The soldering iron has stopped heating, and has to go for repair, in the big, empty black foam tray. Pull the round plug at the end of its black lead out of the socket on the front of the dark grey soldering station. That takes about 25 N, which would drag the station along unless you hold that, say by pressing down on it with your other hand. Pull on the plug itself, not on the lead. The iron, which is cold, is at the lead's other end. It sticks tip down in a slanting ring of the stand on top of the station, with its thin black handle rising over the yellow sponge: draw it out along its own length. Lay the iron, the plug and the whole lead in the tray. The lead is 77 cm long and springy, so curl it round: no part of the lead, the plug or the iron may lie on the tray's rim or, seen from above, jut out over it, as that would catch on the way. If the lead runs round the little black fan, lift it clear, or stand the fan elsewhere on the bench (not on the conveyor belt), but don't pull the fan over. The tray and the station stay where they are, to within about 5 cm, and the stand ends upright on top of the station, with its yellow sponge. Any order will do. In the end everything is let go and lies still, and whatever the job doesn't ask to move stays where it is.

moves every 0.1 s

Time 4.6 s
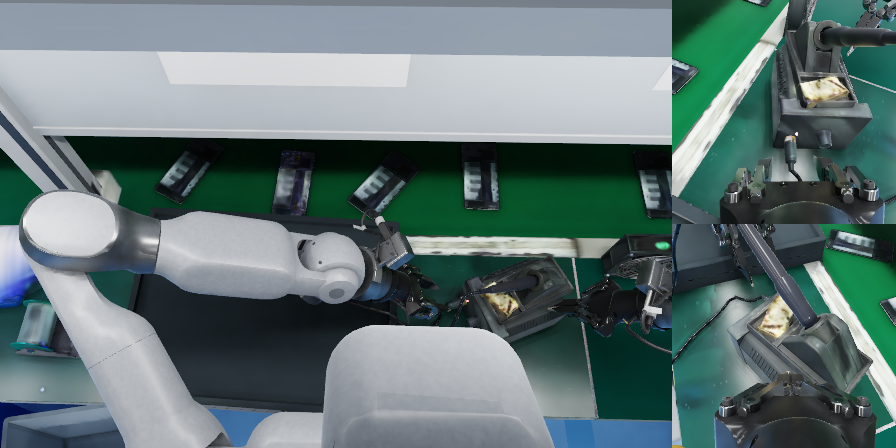C565 R586752327446582521537501593000e638692220 L542760335566575508531482407045e411665325

R490510502
R493506501
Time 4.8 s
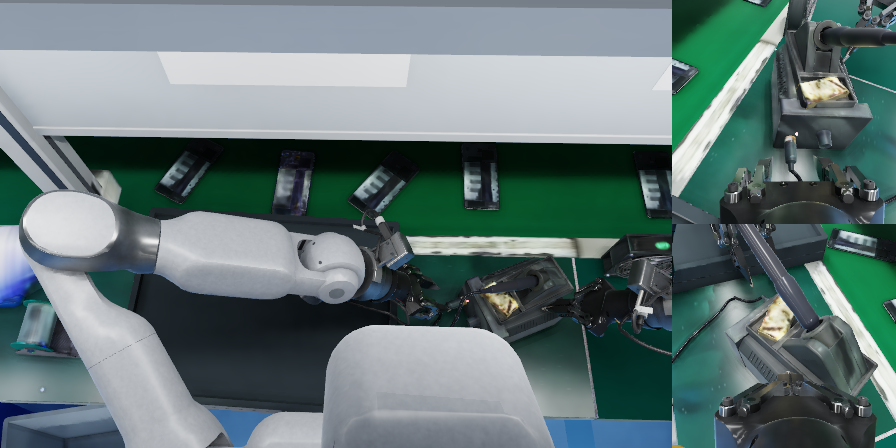C565 R585753328446582521537501593000e638692221 L542760335566575508531482407045e411665325

R495504500
R497502500
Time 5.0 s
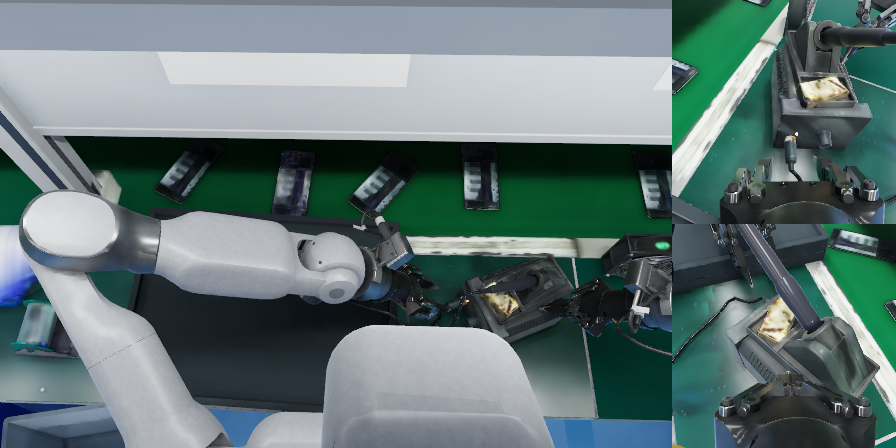C565 R584754328446582521537501593000e638692221 L542760335566575508531482407045e411665325

R498501500
hold
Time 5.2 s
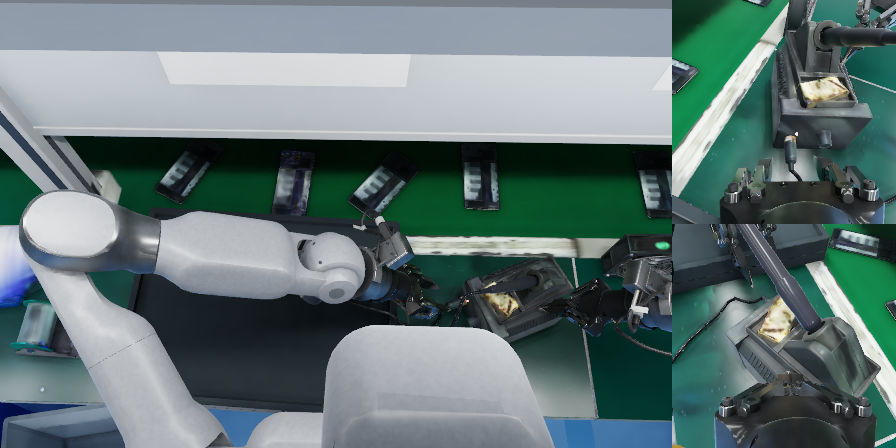C565 R584754328446582520537501593000e638692222 L542760335566575508531482407045e411665325

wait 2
R500502499
R500502499
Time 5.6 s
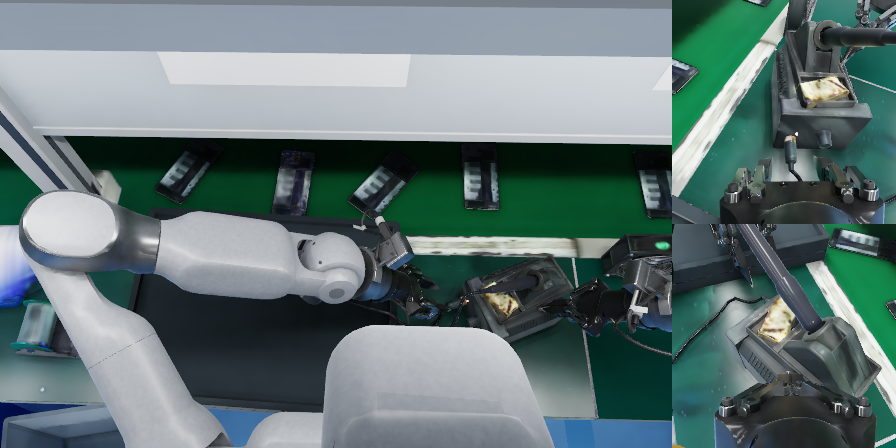C565 R584754328446582520537501593000e638692222 L542760335566575508531482407045e411665325

hold
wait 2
R501502499
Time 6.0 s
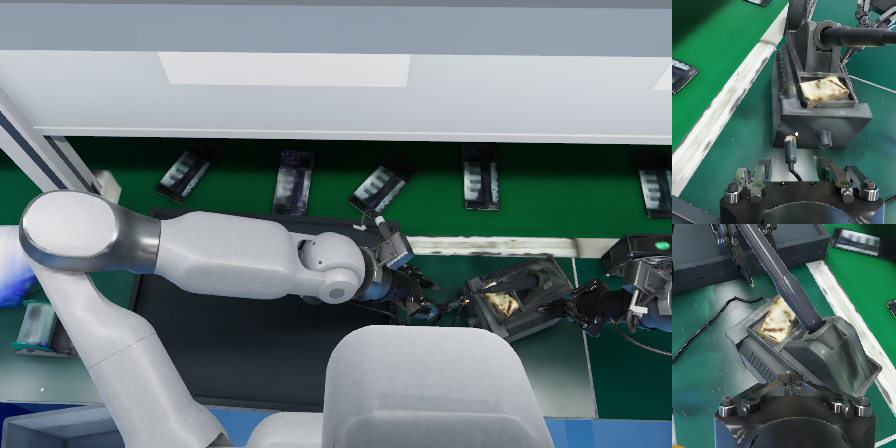C565 R584755328446582520537501593000e638692222 L542760335566575508531482407045e411665325

R501503499
R502504499
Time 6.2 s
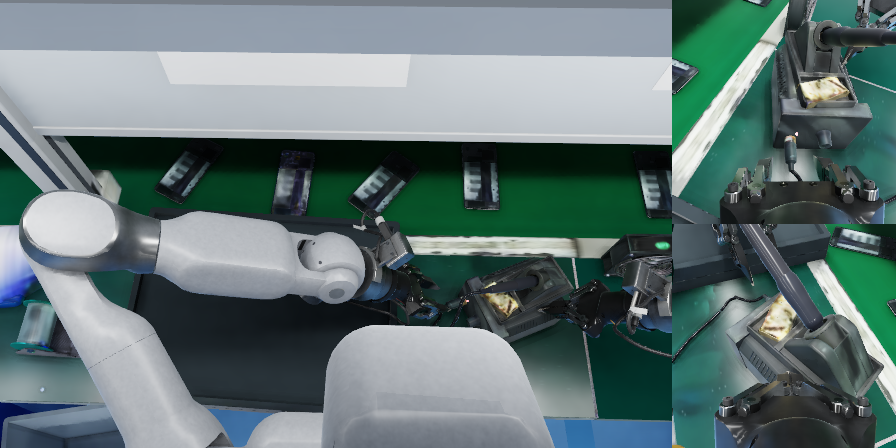C565 R584755328446582520537501593000e638692221 L542760335566575508531482407045e411665325

R502504499
R503504499
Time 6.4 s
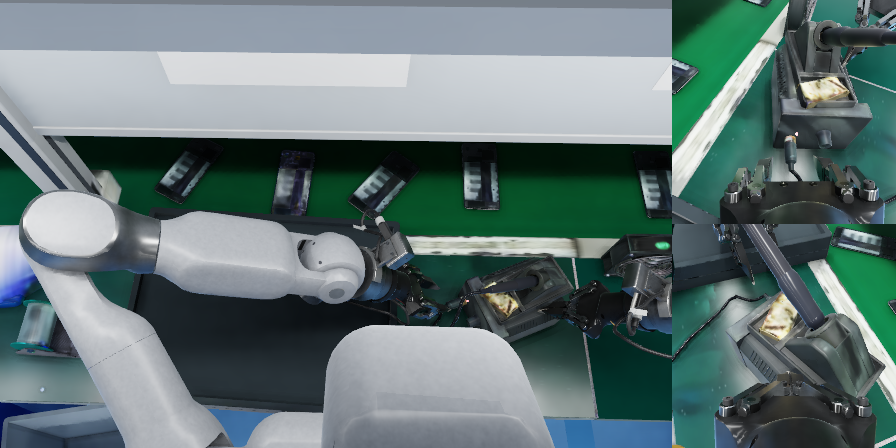C565 R584755328446581520536501593000e638692221 L542760335566575508531482407045e411665325

R503505499
R504507498
